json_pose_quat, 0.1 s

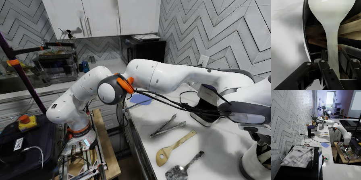R 645 -602 140, 40 -21 -89, -23 -96 13, 29. Camera 115 -564 573, 36 74 -57, 89 -45 -2
{"arm": {"position": [0.645, -0.602, 0.140], "rotation": [0.087, 0.968, -0.102, 0.214], "gripper": 0.029}}

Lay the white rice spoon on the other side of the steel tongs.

{"arm": {"position": [0.649, -0.606, 0.135], "rotation": [0.088, 0.966, -0.097, 0.222], "gripper": 0.028}}
